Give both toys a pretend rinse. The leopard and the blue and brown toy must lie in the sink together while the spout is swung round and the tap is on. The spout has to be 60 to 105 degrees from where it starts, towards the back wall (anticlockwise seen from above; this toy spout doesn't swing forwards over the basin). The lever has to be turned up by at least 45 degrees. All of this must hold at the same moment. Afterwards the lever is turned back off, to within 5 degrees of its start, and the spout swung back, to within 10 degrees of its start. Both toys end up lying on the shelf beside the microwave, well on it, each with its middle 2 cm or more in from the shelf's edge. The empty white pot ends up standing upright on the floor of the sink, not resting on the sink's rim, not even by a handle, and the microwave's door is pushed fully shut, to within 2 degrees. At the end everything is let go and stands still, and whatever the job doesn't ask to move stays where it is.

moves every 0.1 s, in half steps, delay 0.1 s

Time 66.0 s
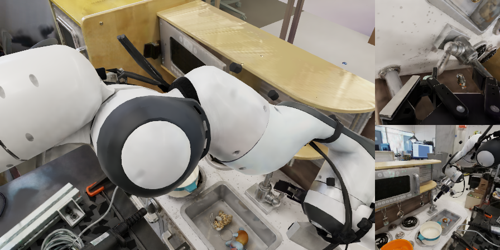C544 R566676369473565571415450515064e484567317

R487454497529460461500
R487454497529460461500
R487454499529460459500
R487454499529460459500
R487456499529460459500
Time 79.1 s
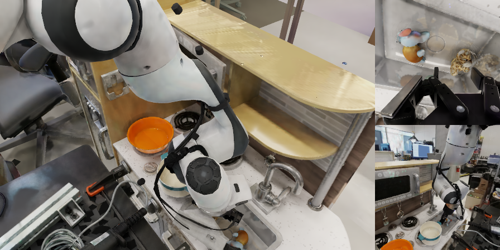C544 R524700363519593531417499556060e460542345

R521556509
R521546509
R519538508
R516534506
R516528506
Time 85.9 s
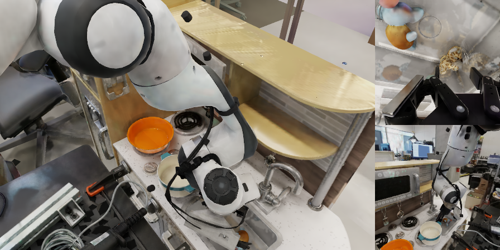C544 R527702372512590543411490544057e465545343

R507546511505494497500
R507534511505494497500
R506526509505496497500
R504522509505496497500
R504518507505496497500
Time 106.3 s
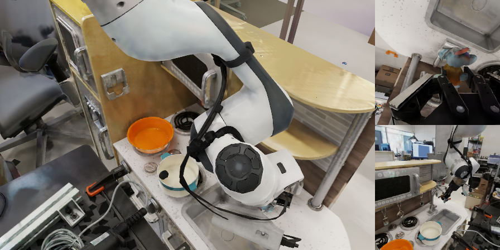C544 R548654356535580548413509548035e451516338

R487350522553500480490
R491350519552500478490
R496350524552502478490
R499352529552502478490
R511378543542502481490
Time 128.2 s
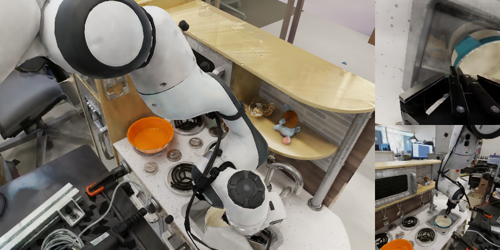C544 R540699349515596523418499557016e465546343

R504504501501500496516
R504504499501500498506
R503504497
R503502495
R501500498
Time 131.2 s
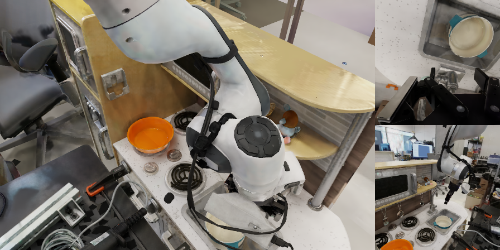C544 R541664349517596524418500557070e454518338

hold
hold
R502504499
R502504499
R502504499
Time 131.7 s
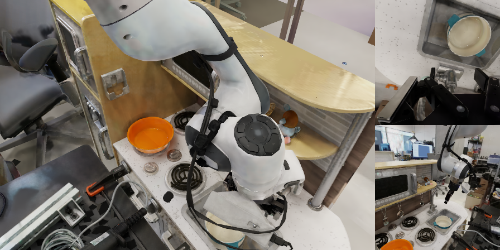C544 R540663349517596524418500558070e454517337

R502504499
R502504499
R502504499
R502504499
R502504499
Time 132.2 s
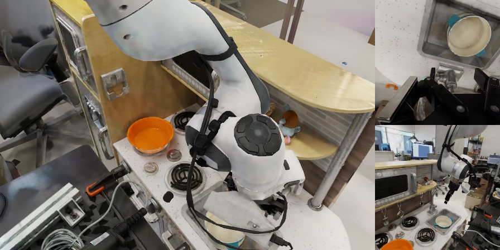C544 R540663349517596524418500558070e454517337

R502504499
R502504499
R502502499
hold
hold
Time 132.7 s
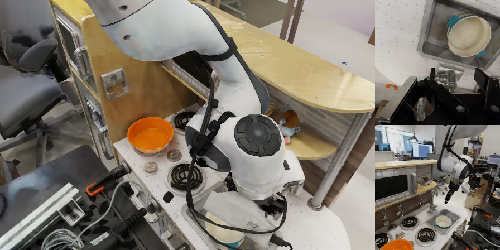C544 R540663349516596524418500558070e454517337

done
